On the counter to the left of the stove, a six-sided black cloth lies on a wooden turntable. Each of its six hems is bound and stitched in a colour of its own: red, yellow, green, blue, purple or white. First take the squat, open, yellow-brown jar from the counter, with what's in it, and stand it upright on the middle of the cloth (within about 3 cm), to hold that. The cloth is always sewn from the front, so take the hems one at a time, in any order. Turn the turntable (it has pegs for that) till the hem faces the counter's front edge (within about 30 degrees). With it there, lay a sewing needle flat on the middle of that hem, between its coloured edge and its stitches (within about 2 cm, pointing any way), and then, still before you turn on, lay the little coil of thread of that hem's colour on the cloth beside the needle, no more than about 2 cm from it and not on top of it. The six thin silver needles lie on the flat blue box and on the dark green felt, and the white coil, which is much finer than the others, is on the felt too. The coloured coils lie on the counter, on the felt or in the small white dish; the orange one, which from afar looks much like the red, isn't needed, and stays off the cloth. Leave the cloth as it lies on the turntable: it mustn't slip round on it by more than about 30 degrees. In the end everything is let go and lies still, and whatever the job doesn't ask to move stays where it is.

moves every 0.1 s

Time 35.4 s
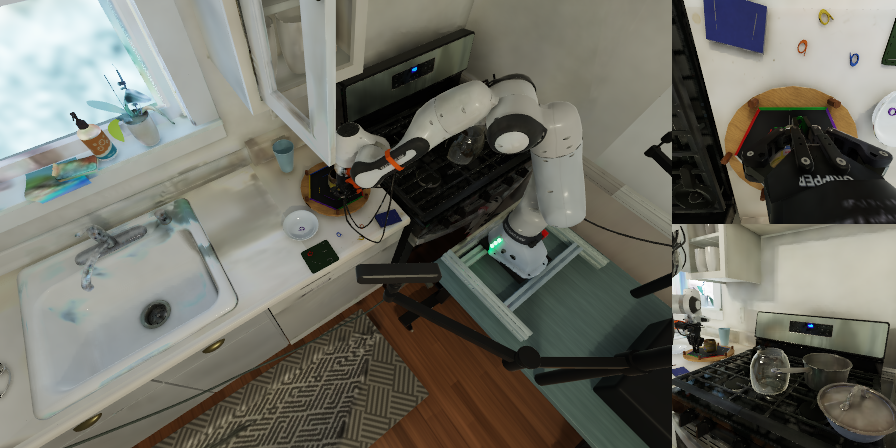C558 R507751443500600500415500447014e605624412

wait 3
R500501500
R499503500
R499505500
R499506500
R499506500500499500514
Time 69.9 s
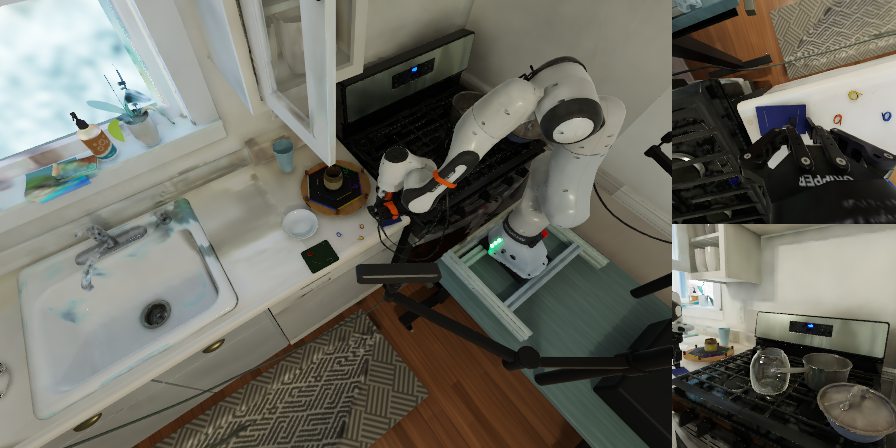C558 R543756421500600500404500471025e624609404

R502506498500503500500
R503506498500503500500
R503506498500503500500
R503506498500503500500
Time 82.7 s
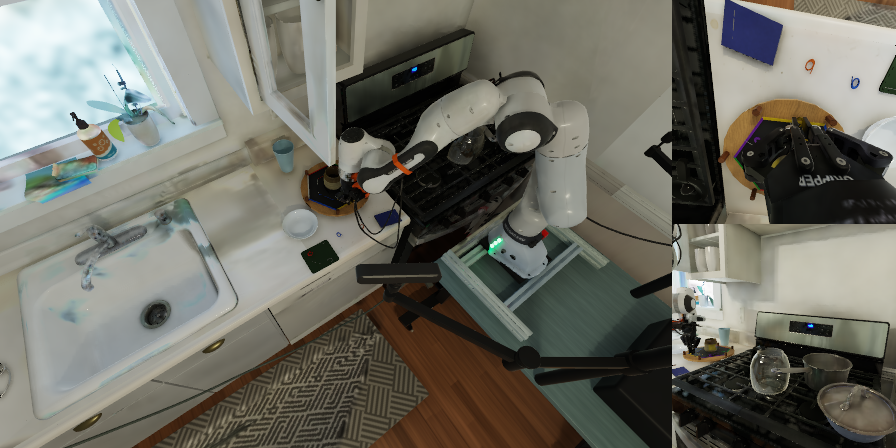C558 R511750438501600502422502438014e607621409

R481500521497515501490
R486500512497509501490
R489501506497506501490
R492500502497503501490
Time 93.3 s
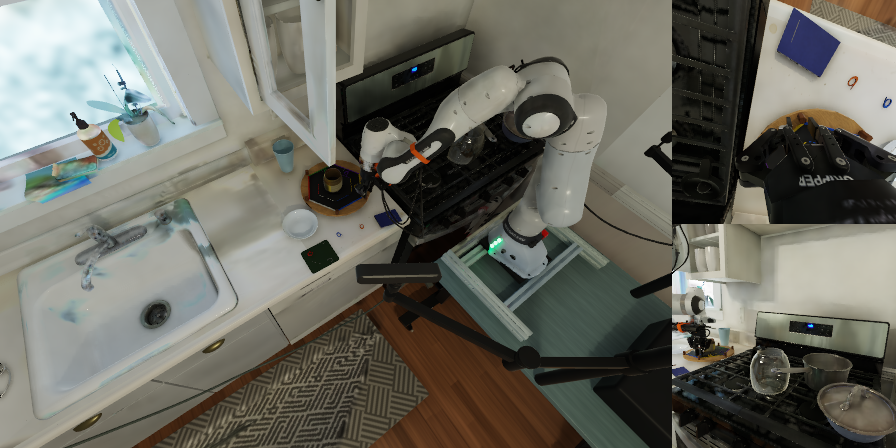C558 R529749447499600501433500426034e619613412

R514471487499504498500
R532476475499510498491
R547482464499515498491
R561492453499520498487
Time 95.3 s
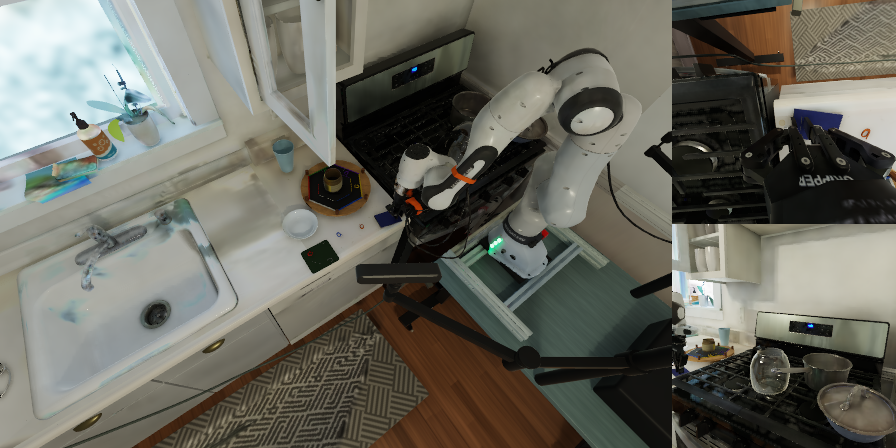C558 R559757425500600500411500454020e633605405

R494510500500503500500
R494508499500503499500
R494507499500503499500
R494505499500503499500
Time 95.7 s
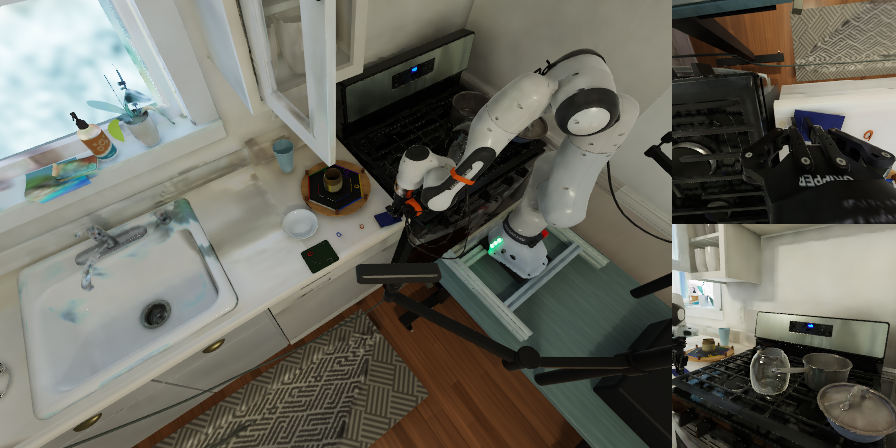C558 R559758425500600500411500454020e632605406

R493504499500503500500
R493504499500503500500
R493504499500503500500
R494504500
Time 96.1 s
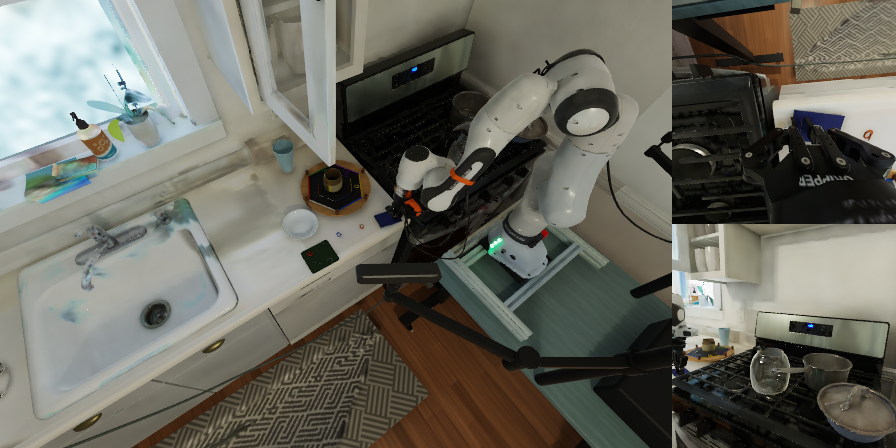C558 R559759424500600500410500456020e631605406

R495503500
R496502501
R499502501
R501502501
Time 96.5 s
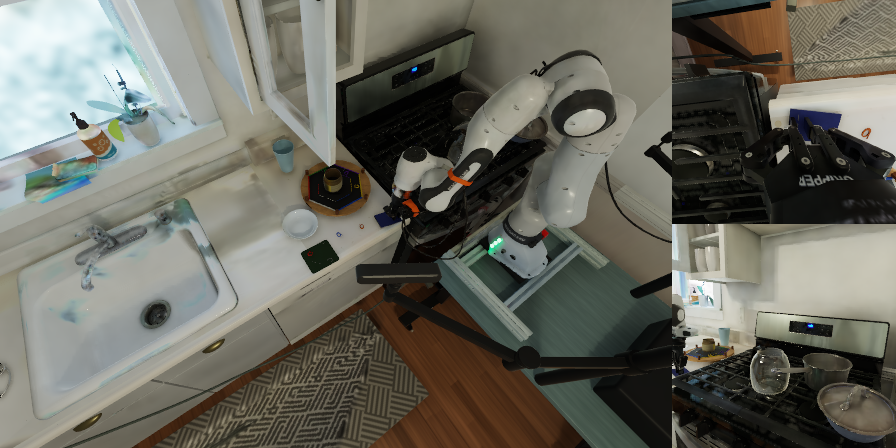C558 R557759424500600501410500456020e630606406

R502502501
R502502500
R502502501
R502502500
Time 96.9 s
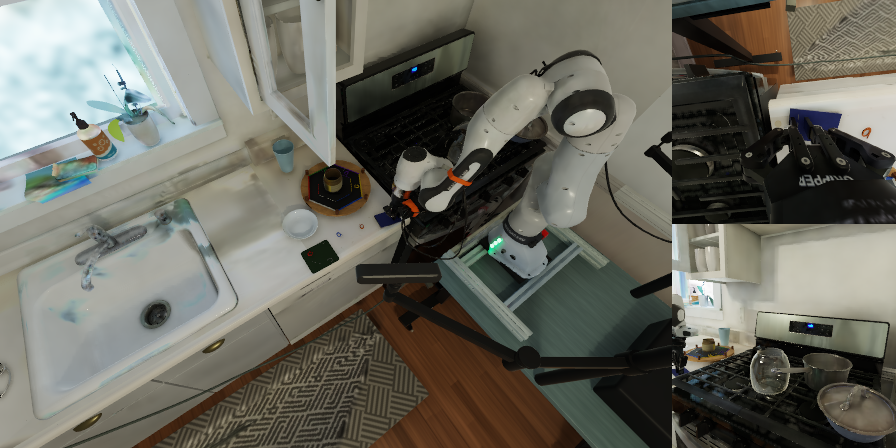C558 R557759424500600500410500457020e630606406

R502502500
R502502500
R502502500
R502502500
R502502500500500499481
R502502500500500499481
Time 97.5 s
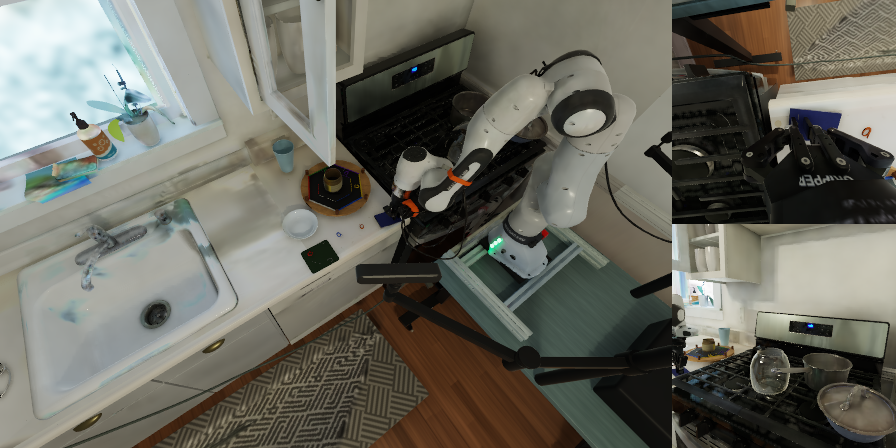C558 R557759424500600500410500457017e630606406

R502502500500500499483
R503500499500499499493
R503499499
R503499499
R503499499
R503499499
R503499499
R503499499
R503499499
R501491500
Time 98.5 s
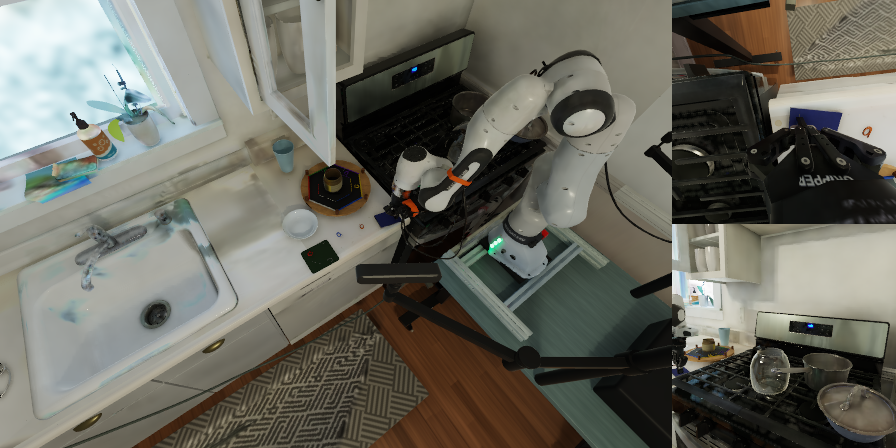C558 R557759425500600500410500457001e630606406

R499482500
R476474509500498499500
R452467518500496501500
R430468527500495502500
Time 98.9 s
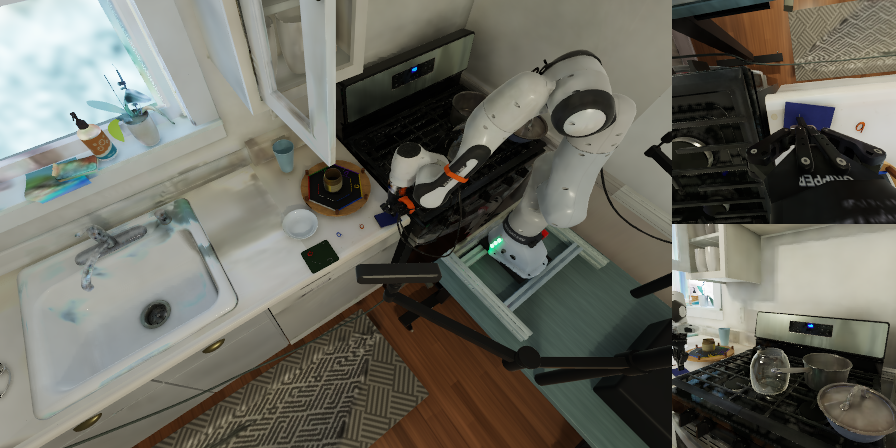C558 R554756426502600500410502456001e630606406

R419475532500494502500
R418487533500494501500
R418497533499494500500
R423502530499495500500
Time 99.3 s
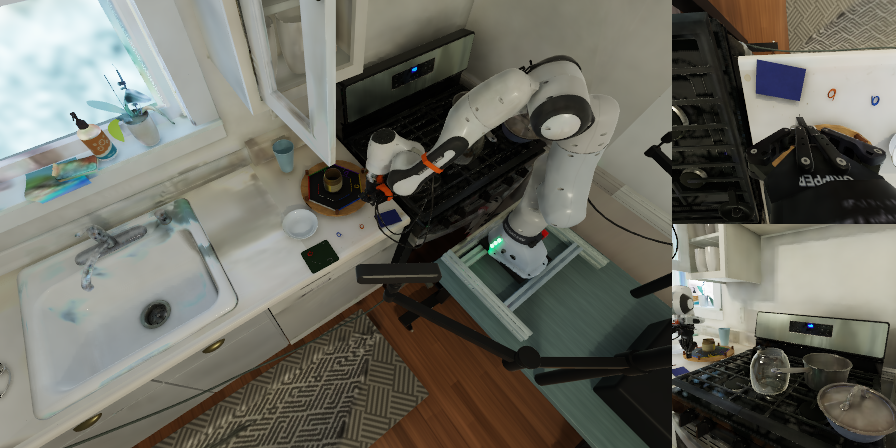C558 R531749435501600501413501450001e621611408

R427503528499496500500
R438501522499497501500
R448499518498497501500
R460497513498498501500
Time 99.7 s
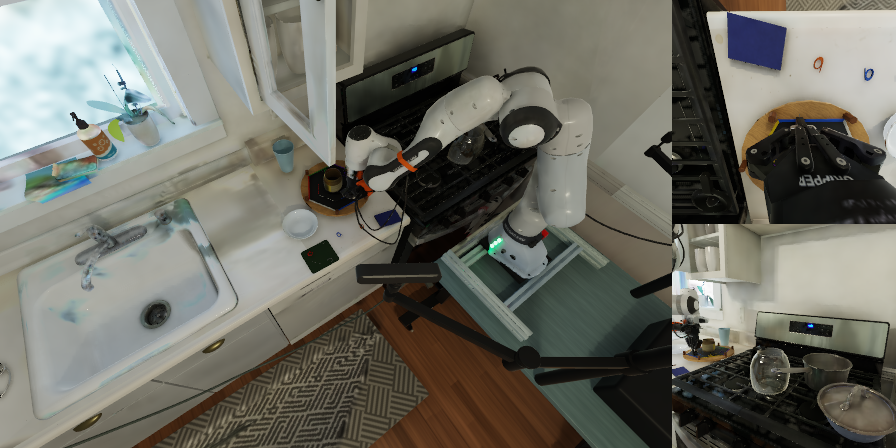C558 R517751441502600502415502448001e610619411

R468494510
R476494506
R481495504
R486494502
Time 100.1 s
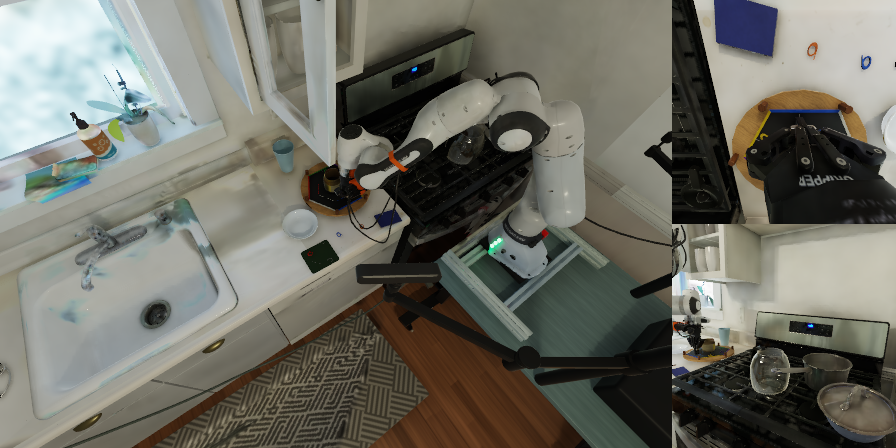C558 R511753443502600502415503447001e606623412

R490494501
R491492501498500502500
R492491501498500502500
R493491501498500502500
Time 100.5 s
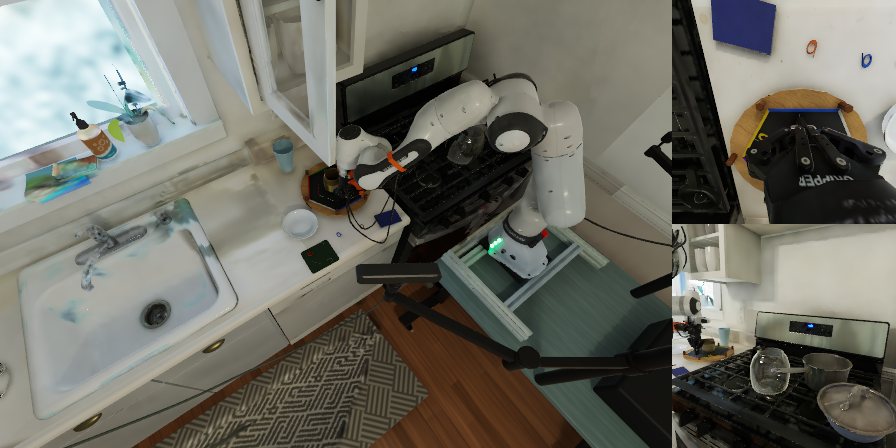C558 R510753444502600502415503447001e605624412

R493491501498500502500
R494492500
R497494500
R499496499
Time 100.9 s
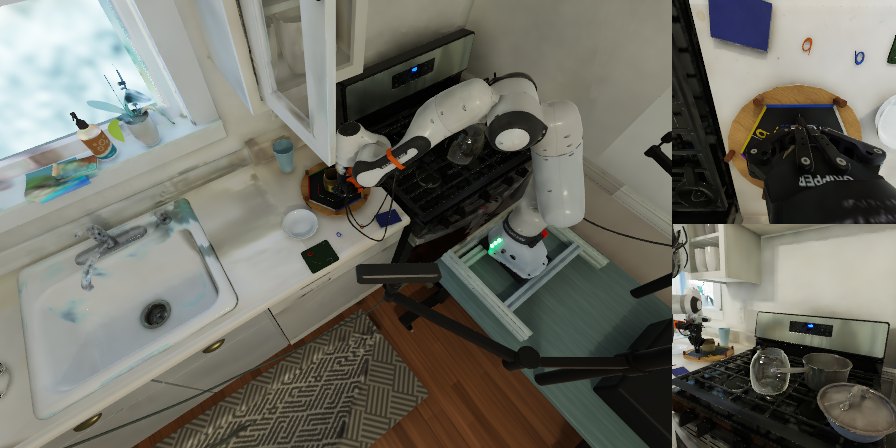C558 R508751444501600501415501447001e606624413

R501498499
R502499499
R502499499
R502499499
R502499499
R502499499
R502499500
R502499500
R502499500
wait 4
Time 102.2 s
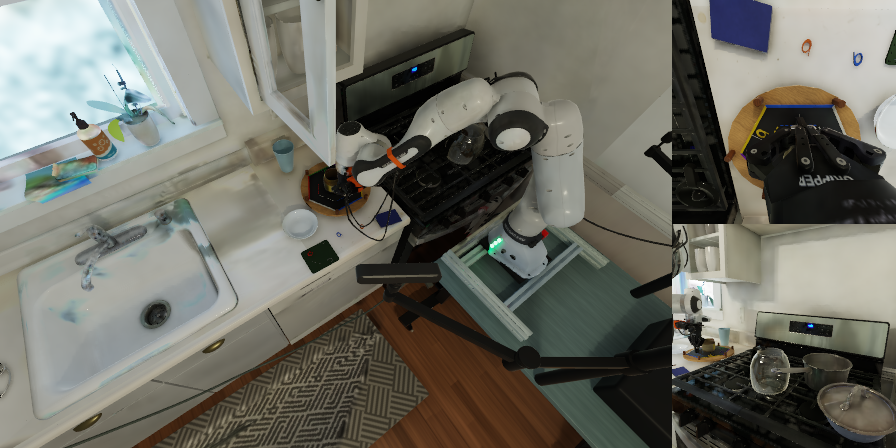C558 R509751444501600500415501447001e606623413

hold
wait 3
R500504500
R500507499
R500509499
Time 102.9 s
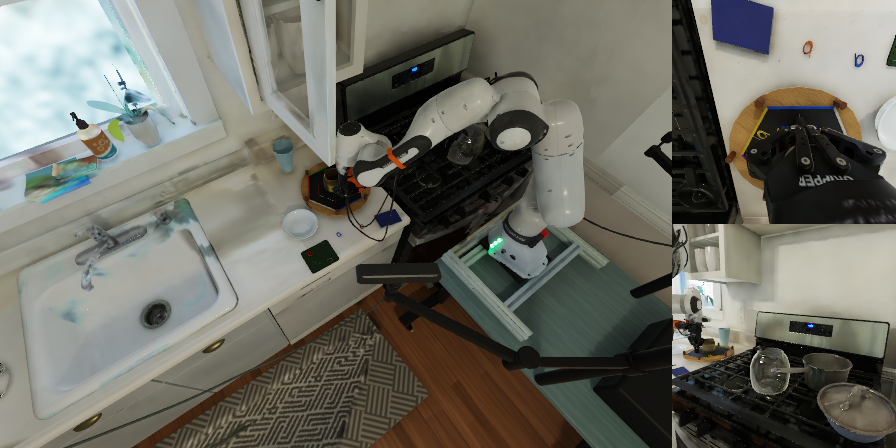C558 R510751444501600500415501447001e606623413

R499509499
R497509500500500501514
R495508500500500501510
R494507501500500502508
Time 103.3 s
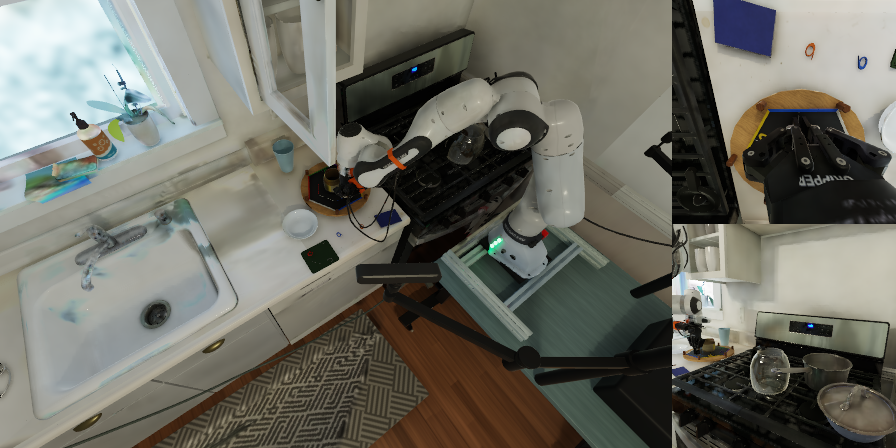C558 R511752443502600500415502447011e606623413

R493506501
R492494498500499502500
R492482494501497502500
R487472471501493502519
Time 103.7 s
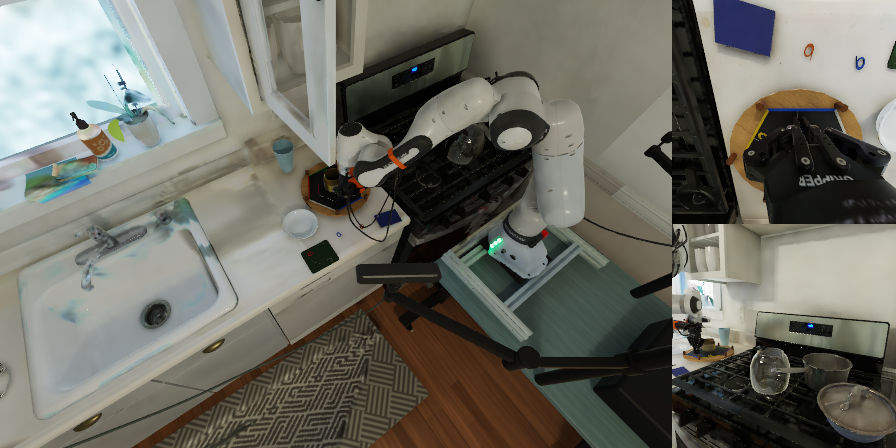C558 R510750443501600500416501446012e607623412

R483465448500489501519
R481475426500484500527
R480488415501481500518
R482511424502482499509
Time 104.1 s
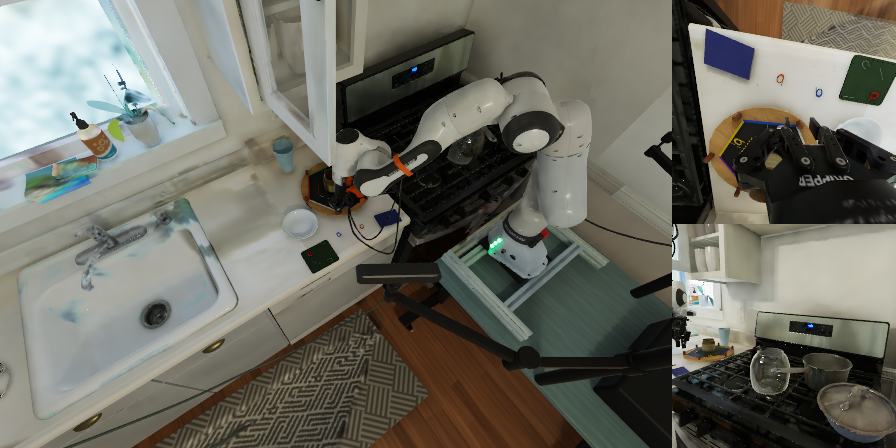C558 R504743421500600498425498434040e608620407

R484530437503483499500
R487540462503488499500
R486545481503491500500
R485540496502494501500
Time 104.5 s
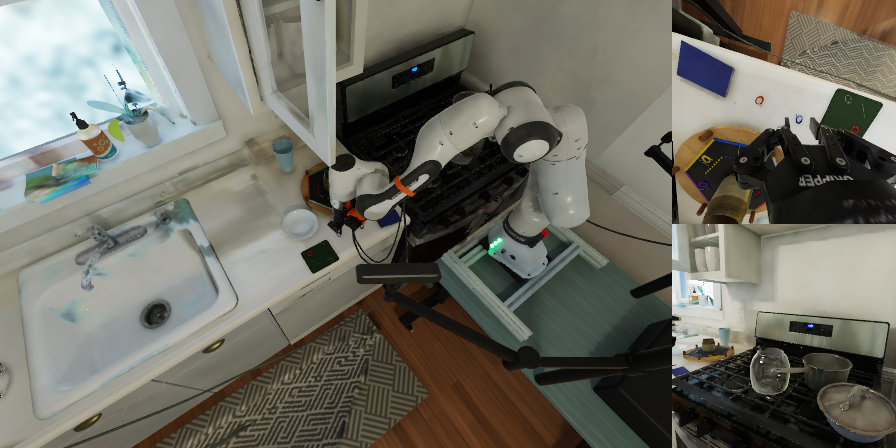C558 R504751406502600498433500426040e605623402

R484533503502496502500
R484524504502497502500
R484518505502498502500
R485514505502498502500
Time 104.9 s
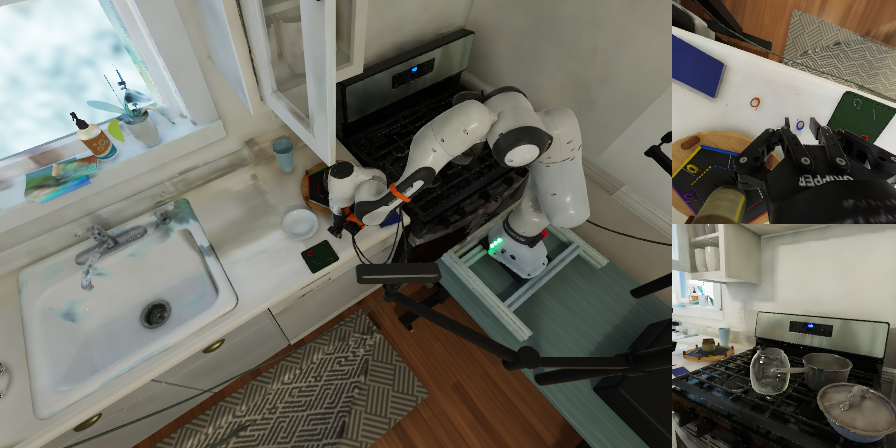C558 R504757405503600498434501425040e602626402

R485513505502498503500
R486513505502498503500
R487513505502499502500
R488512505502499502500
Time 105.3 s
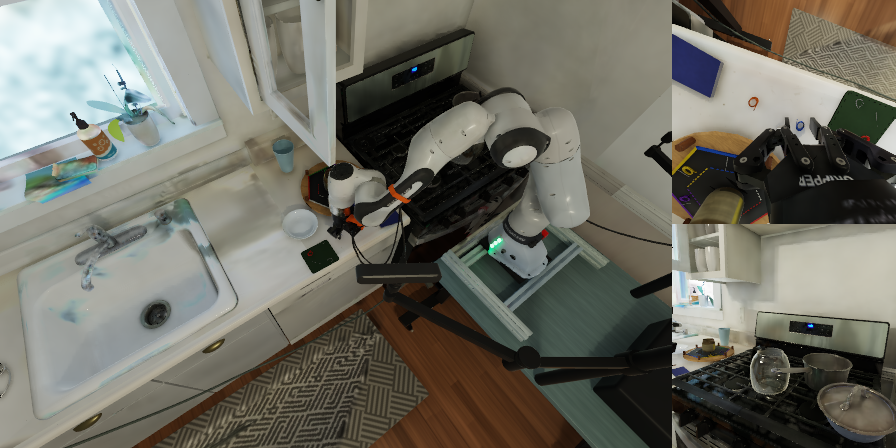C558 R503758405502600498435500424040e601627403

R487512505502499502500
R487511505502499502500
R487510505502499502500
R487510505502499502500
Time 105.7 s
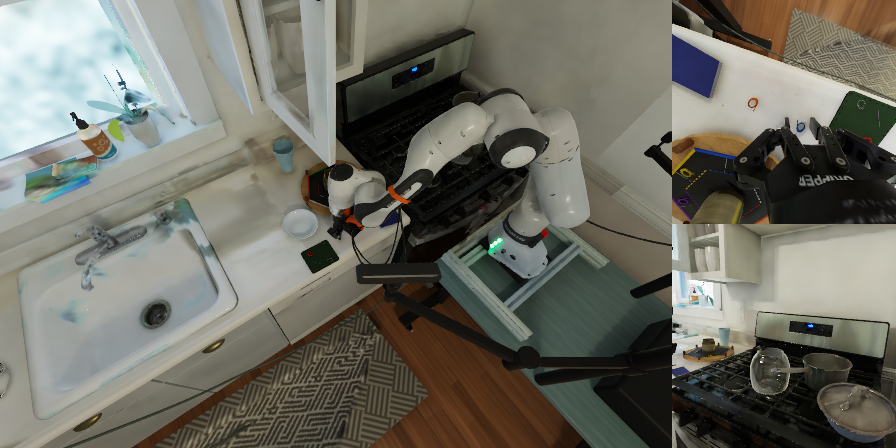C558 R504759405503600498435500424040e601627403

R487509505502499502500
R487508505502499502500
R489508504
R492506502
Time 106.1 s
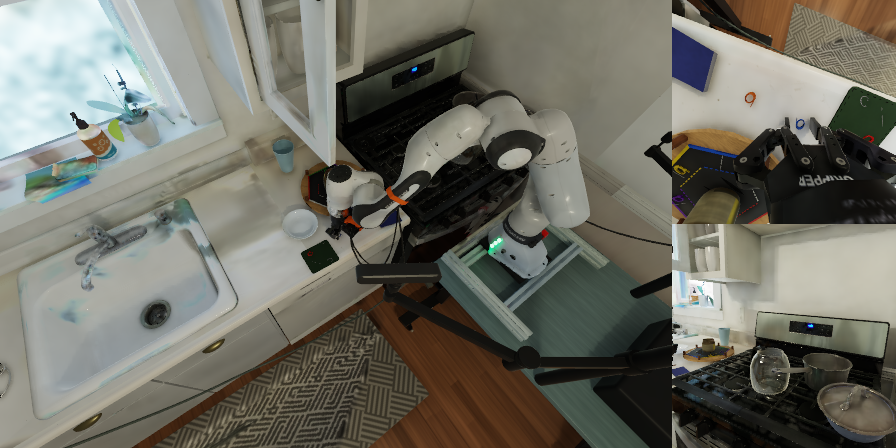C558 R501761406501600500436501423040e599629403

R495503501
R498500500
hold
R502500499
